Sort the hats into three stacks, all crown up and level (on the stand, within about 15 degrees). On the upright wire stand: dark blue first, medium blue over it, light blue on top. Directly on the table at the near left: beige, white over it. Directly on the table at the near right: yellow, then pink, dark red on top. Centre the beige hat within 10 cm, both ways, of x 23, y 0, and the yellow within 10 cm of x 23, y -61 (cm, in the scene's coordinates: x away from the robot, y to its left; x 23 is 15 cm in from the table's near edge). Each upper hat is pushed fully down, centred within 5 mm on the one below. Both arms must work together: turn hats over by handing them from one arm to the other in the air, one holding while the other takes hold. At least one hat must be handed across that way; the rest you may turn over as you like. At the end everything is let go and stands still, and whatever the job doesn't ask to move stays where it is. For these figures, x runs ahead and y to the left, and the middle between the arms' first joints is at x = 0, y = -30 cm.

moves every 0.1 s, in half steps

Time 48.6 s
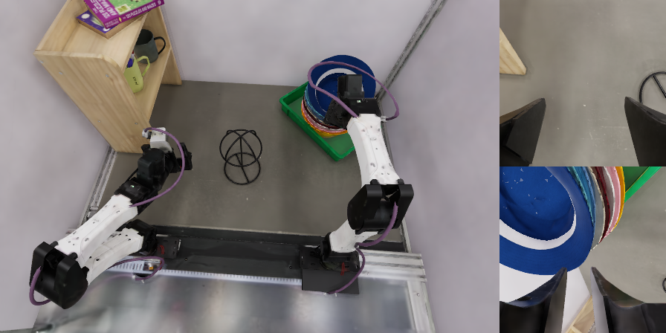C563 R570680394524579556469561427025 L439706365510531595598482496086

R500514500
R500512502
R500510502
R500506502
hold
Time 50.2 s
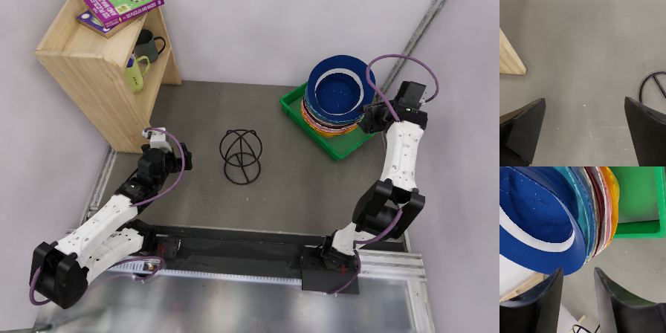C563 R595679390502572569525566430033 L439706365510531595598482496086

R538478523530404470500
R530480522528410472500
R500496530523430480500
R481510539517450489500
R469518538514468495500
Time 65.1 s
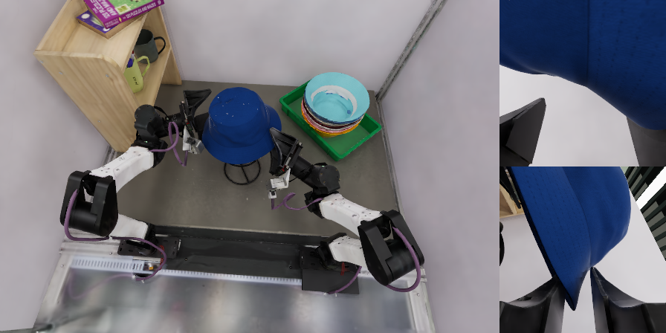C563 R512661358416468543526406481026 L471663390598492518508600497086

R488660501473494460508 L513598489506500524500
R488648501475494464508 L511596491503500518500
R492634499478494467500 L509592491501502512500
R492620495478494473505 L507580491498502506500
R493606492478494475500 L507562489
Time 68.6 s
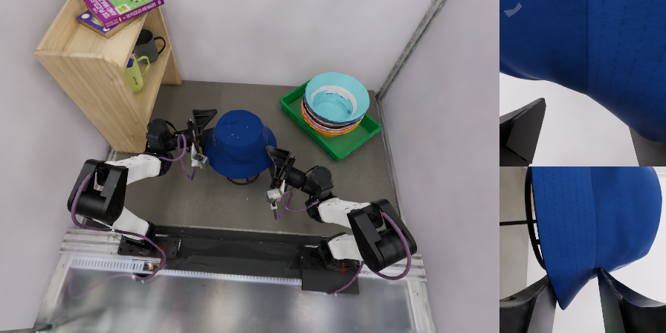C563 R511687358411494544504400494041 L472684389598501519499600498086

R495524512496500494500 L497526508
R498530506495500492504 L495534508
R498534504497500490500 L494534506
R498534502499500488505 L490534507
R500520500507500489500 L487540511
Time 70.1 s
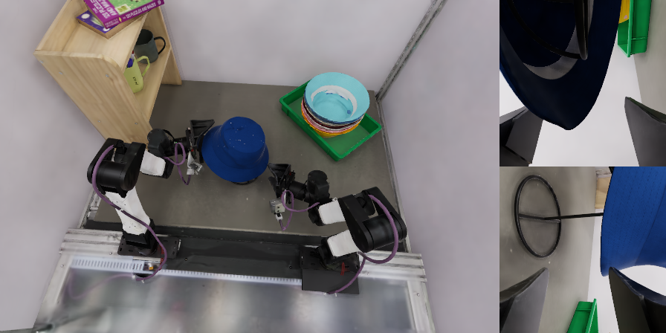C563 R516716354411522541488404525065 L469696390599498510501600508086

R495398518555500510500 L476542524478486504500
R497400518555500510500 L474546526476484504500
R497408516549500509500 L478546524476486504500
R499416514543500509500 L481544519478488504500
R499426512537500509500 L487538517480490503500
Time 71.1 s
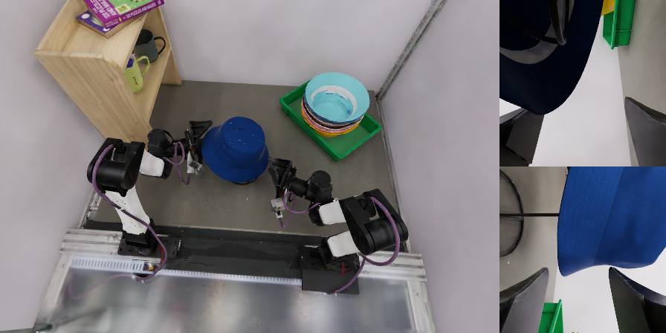C563 R515705356410509543491400503065 L466702392599501516499600497086

R500486506506502502500 L502494498
R500492506 L502494498
R502498504 L500494500
R502502504 L500494500
R502504502 L500494500
R502504502 L500494500
R502504502 L500494500
R500504500 L500494500
R500504500 L500494500
R500504500 L500494500
R500504500 L502494500
R500504500 L502494500
R505510520498496500500 L496488478
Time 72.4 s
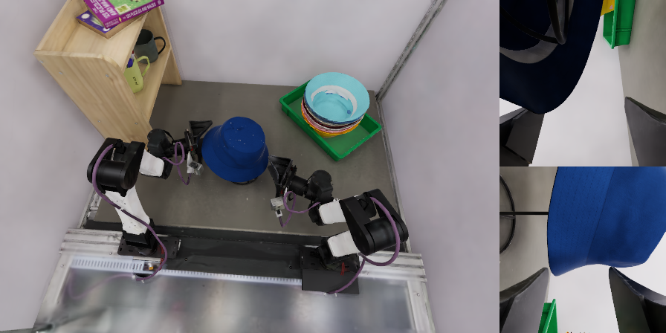C563 R515703357410507544492400500065 L466702392599501517499600498086

R511514537500492502500 L491482457502504500500
R516520557500488502493 L483474429502508500500
R512520557502480504493 L480464411504512500500
R500506534506478504494 L485472427502512500500
R491500519508478503500 L489482429500512500500
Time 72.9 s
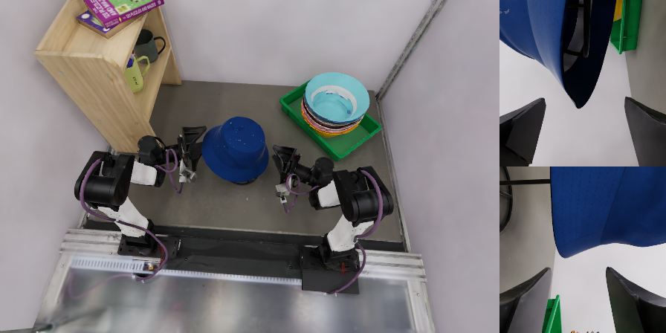C563 R520706369410507543493400501059 L462696382599500514500600503086

R484502503506480504500 L491494434494512500500
R484506503504482504500 L489500433492510501500
R490508501500488502500 L494498450492508501500
R486506499500490502500 L508496467490508501500
R482504497498492502500 L517500479486506501500
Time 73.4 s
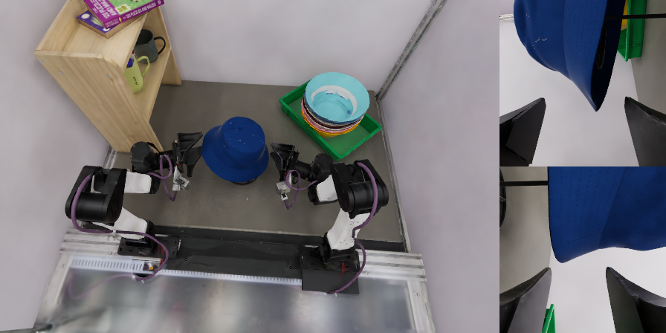C563 R518706372408504538494400498059 L461692374599500510500600506086

R478504500498492502500 L521500482486504501500
R480508497496494500500 L519500487488504501500
R478512496494494500500 L518500493488502501500
R480514495494496500500 L516504499488500501500
R480514499494496500500 L518498503490498501500
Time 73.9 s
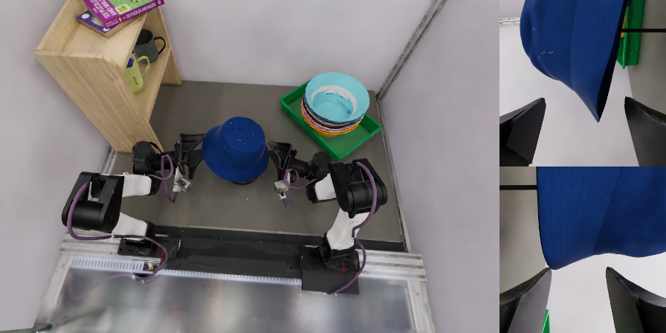C563 R516705372407503536495400495059 L463691371600500507500600502086

R480516501492498501500 L520492505494498500500
R480518503492498501500 L519488507
R484520501492498501500 L513490507
R490520501490500501500 L508494505
R494520498492500501500 L506496506
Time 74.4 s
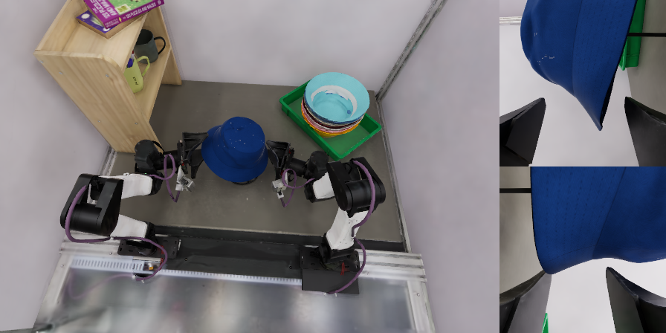C563 R514705373407503536495400495059 L465690372600500508499600501086

R494518496492498501500 L506496504
R492518497492498501500 L506496504
R492518495492498501500 L506496502
R494514496492498501500 L504496502
R496508496 L502496502
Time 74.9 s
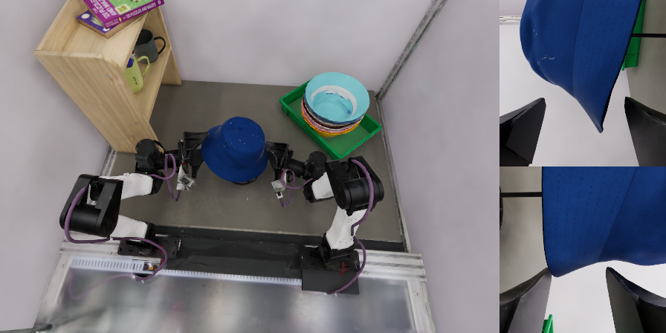C563 R513706373407504536495400498059 L466690372600501508499600500086

hold
hold
hold
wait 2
R498498498500498502500 L500498498
R494496496502498506500 L502496498
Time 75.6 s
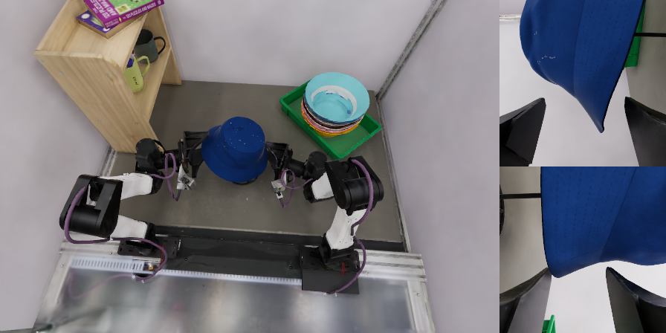C563 R513707372407504535495400499059 L466690372600501509499600499086

R496490498502498506500 L502496498
R498484498
R508474499
R512470501
R518464503 L500498500
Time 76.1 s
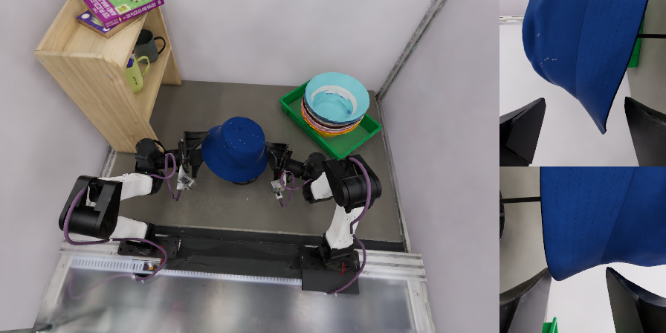C563 R513706372406502535497400500059 L466689372600501508499600500086

R518460503 L500494500
R516460503 L500484500
R510460499 L500476500
R506456498 L500488498
R506454498 L500504498
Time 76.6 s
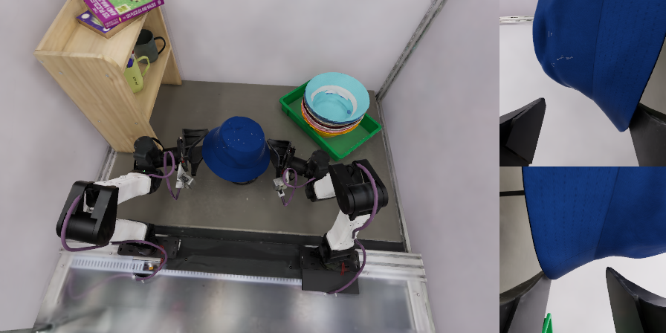C563 R515702373407502536498400499059 L466686372600500508500600501086

R506450500504496500507 L500522498
R508450499504498500507 L500530496
R508452497504498500510 L500536496
R508454497504498500505 L500536494
R506466500 L499530492
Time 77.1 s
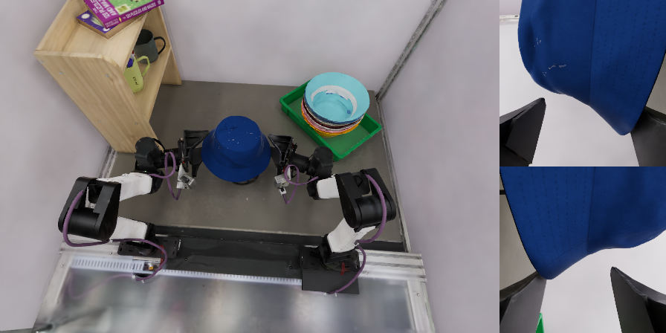C563 R515696372407502536498400499069 L466689372600501509499600500086

R506474500 L499520492
R504480500 L499514492
R506480500 L499514492
R506478500 L499516492
R506476500506498500500 L499516492
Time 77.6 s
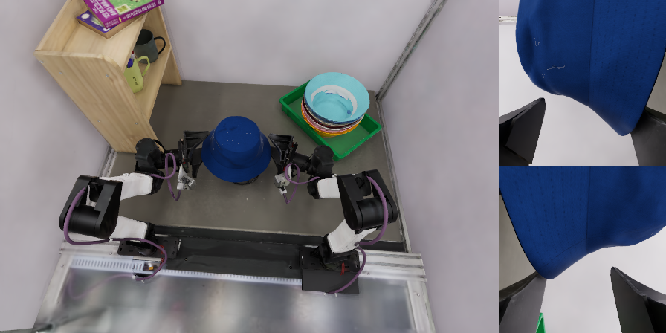C563 R515696372407502535498400500069 L466689372600501508499600500086

R504478500506498500500 L499514492
R502484500 L500508496
R500494500
hold
hold
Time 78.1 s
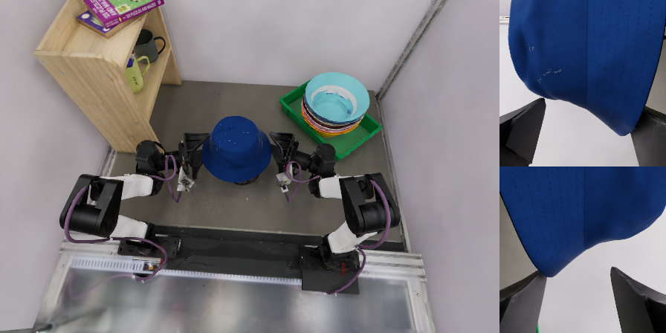C563 R516693372406502535498400499069 L466691371600501508499600500086

hold
hold
hold
R504500502 L504502502
R508500503 L508502503
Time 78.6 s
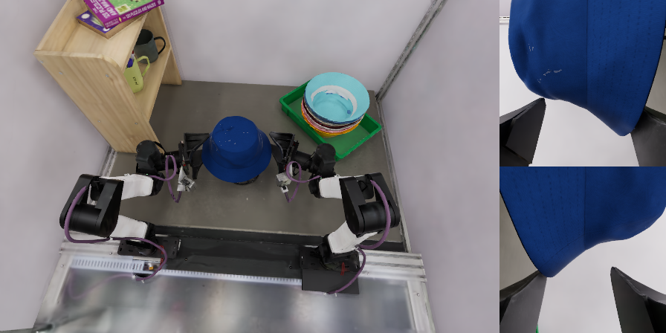C563 R516693372406502535497400498069 L467691371600501508499600500086

R512502505 L514502505
R514502505 L517500507
R510508505 L513500507
R506512504 L507500510
R502518502 L503500510506498498500
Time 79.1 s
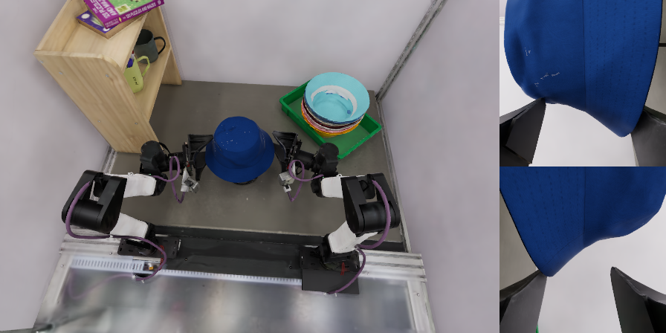C563 R518693373406502535497400498069 L469693371600501508499600498086

R500522502 L501502508506500498500
R500522500 L500502504506500498500
R498522500 L500502502
R498522498 L498502500
R498526496 L500504500
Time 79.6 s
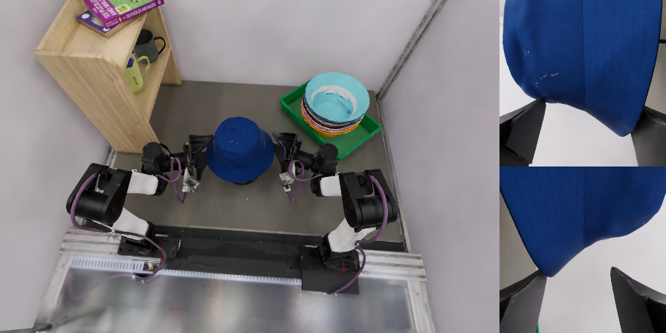C563 R518695374406501535498400497069 L469695372600501508499600500086

R500528496 L500508500
R500530496 L500510500
R500528494 L500506500
R500526494
R500524494
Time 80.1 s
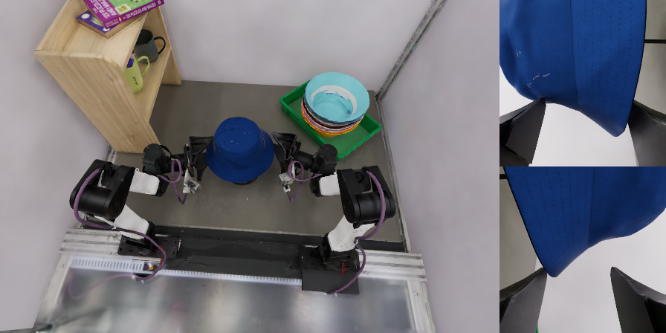C563 R518695374406500535498400495069 L469696372600500508499600501086

R500524494494500500500
R500526494494500500500
R500526494492500499500
R499524492492500499500
R501518492494500498500
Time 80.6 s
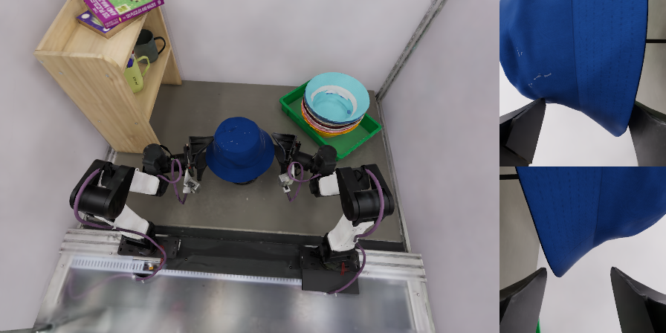C563 R518697374406501535498400496069 L469696372600500508500600501086

R500514494
R500508496
R500504498
R500504500
hold
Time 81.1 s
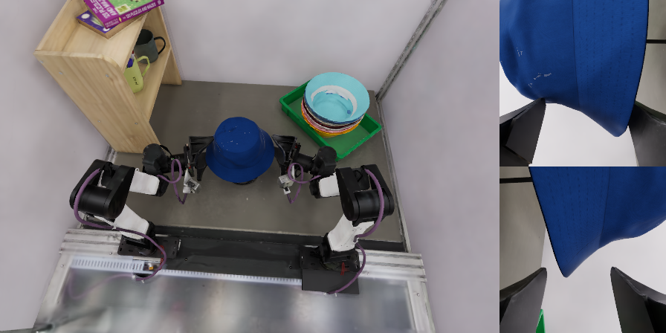C563 R518699373406502535497400498069 L469696372600500508500600501086

hold
hold
hold
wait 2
L492502499
L486502499
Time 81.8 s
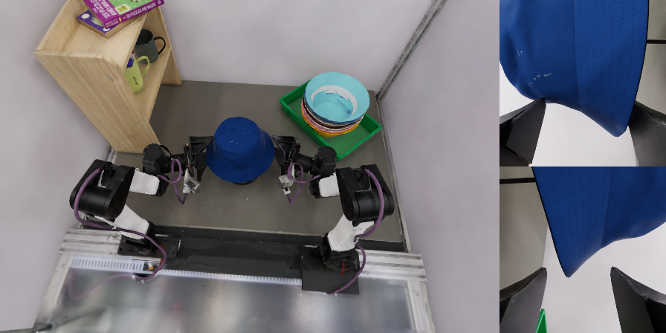C563 R518699373406502535497400499069 L469696372600500508500600500086

L482504497
L486502497
L485502493
L485502491
L483502491
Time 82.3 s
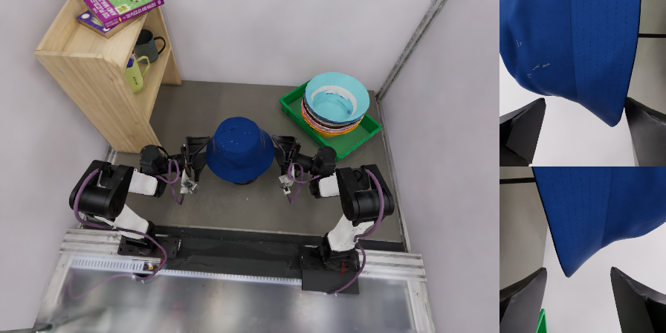C563 R518699373406502535497400499069 L466697372600500510500600500086

L489502493
L495500492
L498500494
L498502494
L498502494
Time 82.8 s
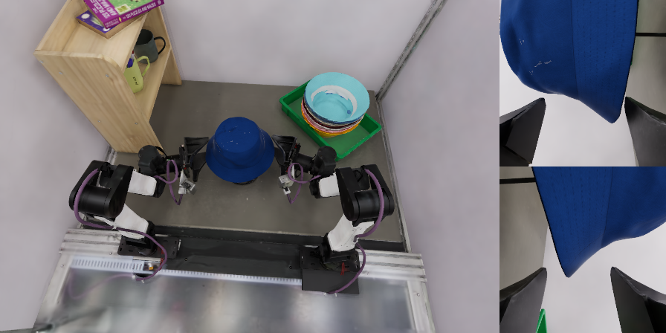C563 R518699373406502535497400499069 L465697372600500509500600501086

L498502496
hold
hold
hold
hold
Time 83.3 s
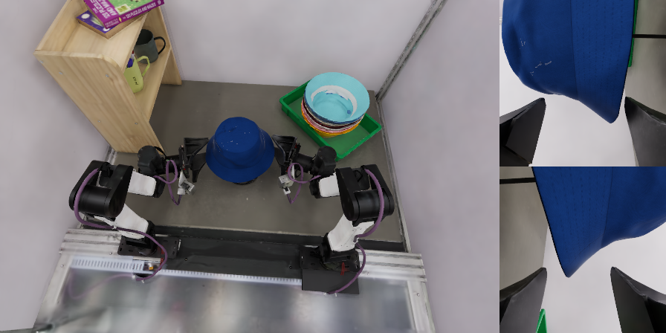C563 R518699373406502535497400499069 L465697371600500508500600501086

R523498490 L484502497
R547498483 L466500494
R564484471484512503500 L449502492
R565474457467522508500 L445498486
R549468452451528512492 L454476497498498502500
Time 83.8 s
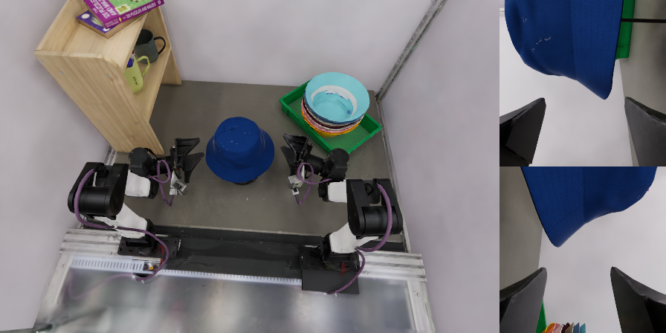C563 R528692370409501542498400499069 L456698371599500512500600499086

R541480463439532514492 L463458511492492503500
R540510477423538515490 L474430532486482501500
R543536487411542516495 L478412552482474499500
R547536491407546519492 L483406569472468496500
R547520491411550518495 L486404579461464491500
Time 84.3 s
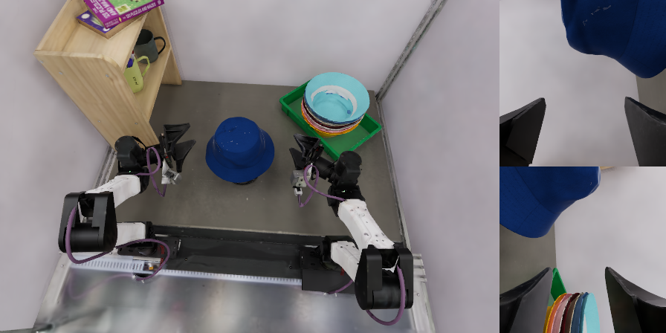C563 R534682364419508558508404525056 L451681376598500521501600498086

R553510490408554525492 L499392572459472483500
R555510486404560531495 L514382559462482477500
R555514488403562541493 L525380542468492472500
R555516490403564549500 L530378530476496470500
R556518496412566556495 L528398522482498473500
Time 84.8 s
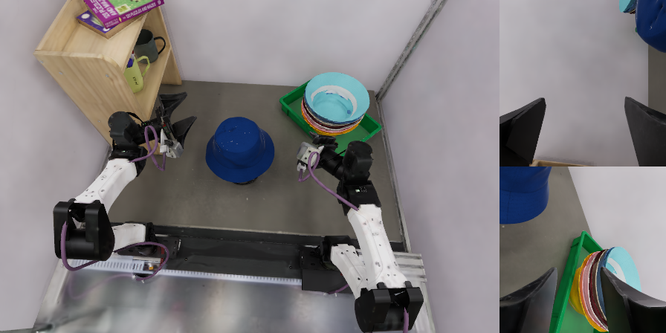C563 R543674362438524574538426556046 L455660385596491527514598484086

R552514502420568564500 L521418519486498477500
R549512513431568569500 L511444513491496485500
R546508521439570574500 L505458510497496490500
R544500527447572576500 L502466506502496494500
R546492531453572577500 L502470506504496496500
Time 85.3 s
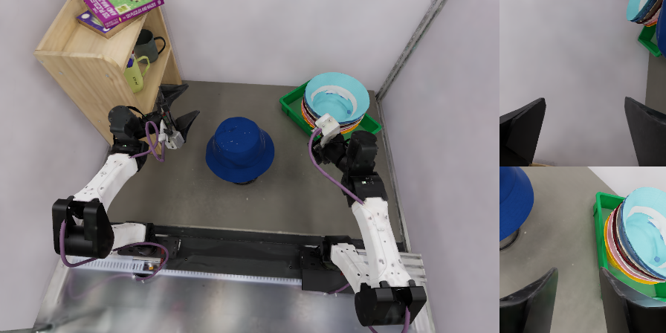C563 R550674364457534584580470553045 L457655386595487528520595476086

R546486533457574577500 L502470506506496496500
R546480533459574577500 L502468506506496496500
R544480533461574577500 L502472504506496498500
R542482533461574577500 L500482502
R542486531461574577500 L500494502
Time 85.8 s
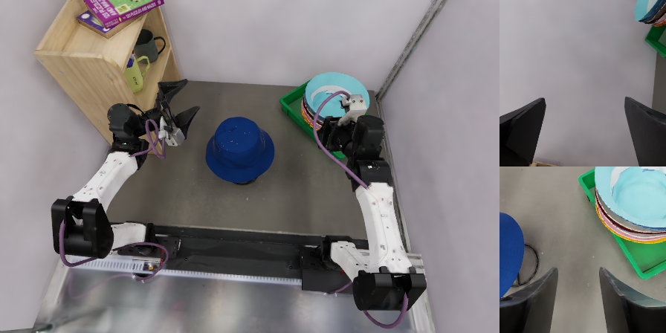C563 R557669370478541589597517517045 L457652387595485529522595478086

R542488531461574577500 L500500500
R542492531461576577500
R540496531461576575500
R536504532463578573500
R536510532465580573500
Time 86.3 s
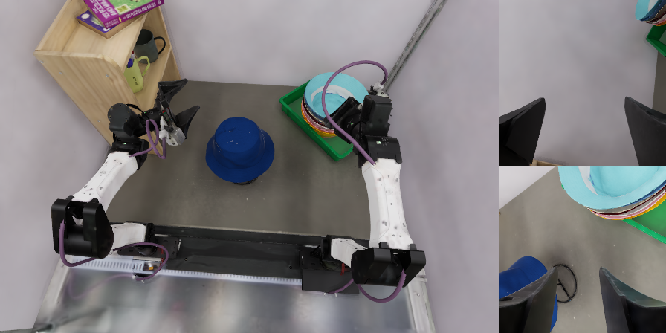C563 R564666376495554584579553470045 L457651387594485529522595479086

R534520534467582571500
R535524538467584569500
R533530542468588564500
R533532542470590562500
R533538542470592560500
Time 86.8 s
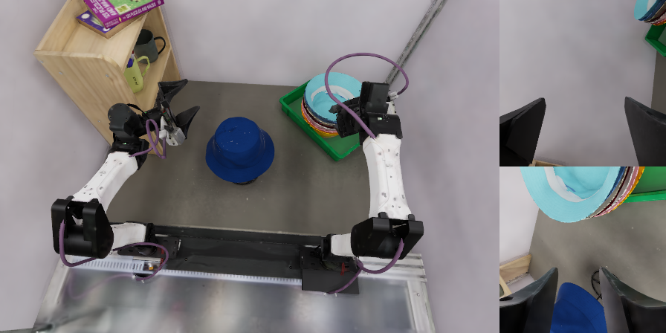C563 R569670383507570571532565432045 L457652387594485530522595478086

R529538540472592560500
R529554548475578550500
R530572554479564540500
R530586558486544525500
R530590560493530513500
